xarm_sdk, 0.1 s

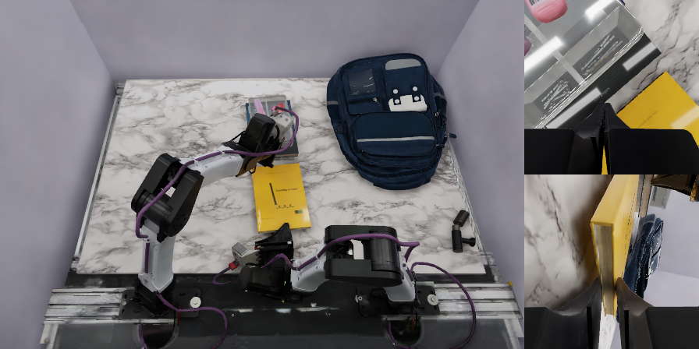R 193 -20 23, 96 8 -29, 28 3 96, 16. L 422 6 54, 61 -44 -66, -59 -81 0, 0. Camera -160 42 958, 49 0 -87, -1 -100 0
right.set_servo_cartesian([192.7, -19.6, 23.0, 106.6, 0.3, 94.9])
right.set_gripper_position(152)
left.set_servo_cartesian([422.3, 6.1, 54.0, -179.9, -48.7, -36.3])
left.set_gripper_position(0)

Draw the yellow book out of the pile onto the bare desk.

right.set_servo_cartesian([176.4, -27.8, 23.1, 107.6, 1.7, 95.9])
right.set_gripper_position(0)
left.set_servo_cartesian([420.3, 4.2, 54.0, -180.4, -48.7, -36.2])
